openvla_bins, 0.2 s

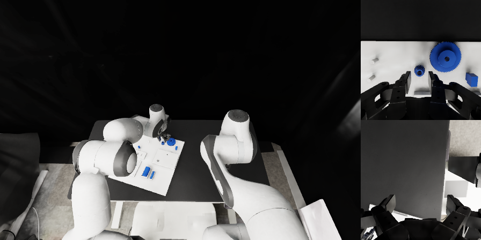R 202 185 890, 2 61 79, 0 79 -61, 85. L -122 133 1262, 2 61 79, 95 23 -20, 30. Camera 1132, -2 -62 -79

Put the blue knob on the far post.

128 128 128 128 128 128 255 128 132 131 128 128 128 90
